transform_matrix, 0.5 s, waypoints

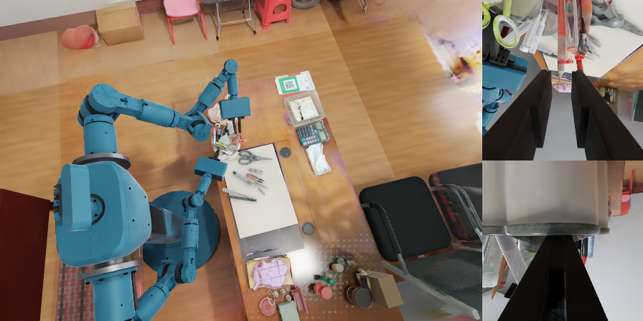R 387 278 97, 45 81 -37, -87 49 1, 0. L 504 333 185, -8 -79 -61, 99 2 -16, 15. Camera 391 -194 1362, 8 30 -95, 97 -24 0
right matrix: -0.193 -0.870 0.454 0.387 -0.319 0.494 0.809 0.278 -0.928 0.012 -0.373 0.097; gripper: 0.000
left matrix: -0.133 0.988 -0.084 0.504 0.618 0.017 -0.786 0.333 -0.774 -0.156 -0.613 0.185; gripper: 0.015

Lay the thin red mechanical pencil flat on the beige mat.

right matrix: -0.184 -0.871 0.456 0.388 -0.324 0.491 0.808 0.277 -0.928 0.001 -0.373 0.097
left matrix: -0.134 0.987 -0.083 0.504 0.619 0.018 -0.786 0.333 -0.774 -0.157 -0.613 0.185; gripper: 0.014
